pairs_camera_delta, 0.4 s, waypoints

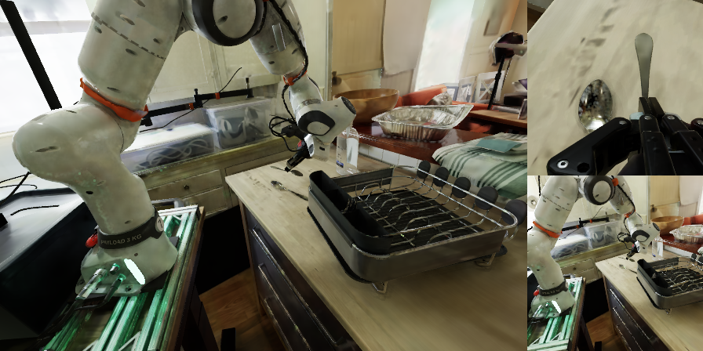R 101 -29 919, -45 53 72, 63 -38 68, 5. Camera 452, -11 -90 -43

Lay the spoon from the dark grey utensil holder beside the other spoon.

position x=+11 y=+25 z=+16 rotation rx=-0.7 ry=+0.5 rz=-1.9 grip=-5
